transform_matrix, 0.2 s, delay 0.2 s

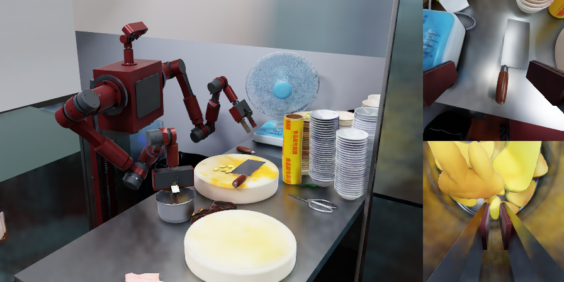R 352 -319 38, 0 -1 -100, -81 -59 0, 12. L 471 414 141, 57 -2 -82, -4 -100 0, 92. Camera 1026 -1741 874, -32 88 -34, 94 34 0
right matrix: 0.585 -0.811 0.003 0.352 -0.811 -0.585 -0.008 -0.319 0.009 0.002 -1.000 0.038; gripper: 0.012
left matrix: 0.819 -0.036 0.572 0.471 -0.031 -0.999 -0.019 0.414 0.573 -0.002 -0.820 0.141; gripper: 0.092

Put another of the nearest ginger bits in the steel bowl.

right matrix: 0.585 -0.811 0.004 0.351 -0.811 -0.585 -0.003 -0.318 0.004 -0.002 -1.000 0.038; gripper: 0.026
left matrix: 0.819 -0.034 0.573 0.471 -0.030 -0.999 -0.017 0.414 0.573 -0.003 -0.819 0.141; gripper: 0.091
